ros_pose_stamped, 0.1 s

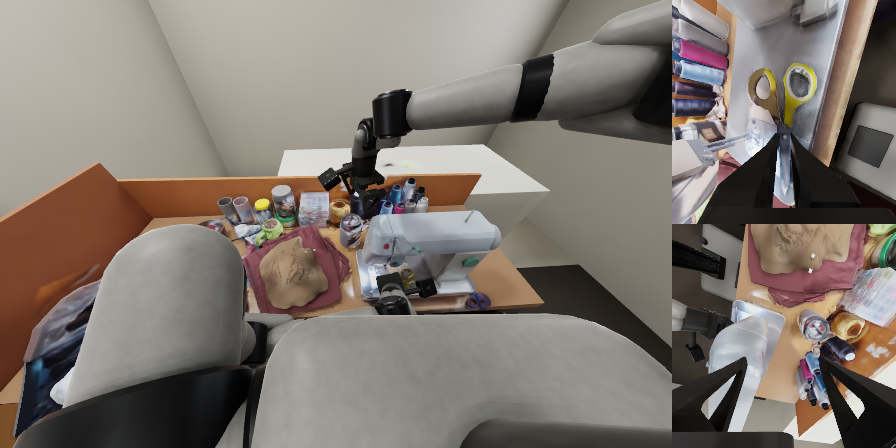R 473 -7 327, 1 0 -100, 92 39 1, 88. L 335 -117 92, 59 -28 -75, -80 -23 -55, 14. Base. Camera 63 62 653, 70 -1 -72, -1 -100 0
right_pose: {position: {x: 0.4732, y: -0.0066, z: 0.3271}, orientation: {x: 0.550, y: 0.835, z: 0.003, w: 0.005}}
right_gripper: {position: 0.0882}
left_pose: {position: {x: 0.3347, y: -0.1174, z: 0.0920}, orientation: {x: -0.706, y: 0.615, z: -0.338, w: 0.095}}
left_gripper: {position: 0.0144}
base: {forward: 0.0000, left: 0.0000, turn_left: 0.000}

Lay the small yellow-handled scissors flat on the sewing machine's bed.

right_pose: {position: {x: 0.4733, y: -0.0068, z: 0.3271}, orientation: {x: 0.551, y: 0.835, z: 0.003, w: 0.006}}
right_gripper: {position: 0.0898}
left_pose: {position: {x: 0.3333, y: -0.1177, z: 0.0910}, orientation: {x: -0.706, y: 0.615, z: -0.337, w: 0.093}}
left_gripper: {position: 0.0327}
base: {forward: 0.0001, left: -0.0001, turn_left: 0.000}
